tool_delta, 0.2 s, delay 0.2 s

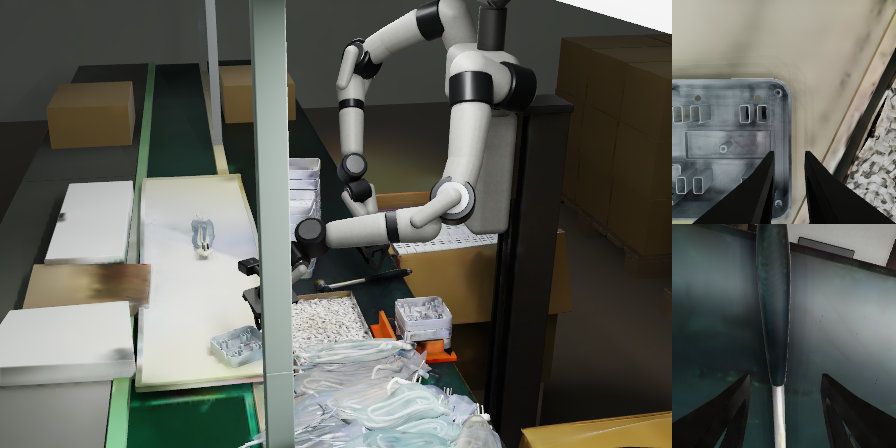R 94 885 1910, 15 99 6, 40 0 -92, 44. L -155 867 1565, -24 91 33, 81 0 58, 19. Camera 944, 0 38 93, 100 0 0

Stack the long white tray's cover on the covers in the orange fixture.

R500499501500500500501 L499501512500500500501
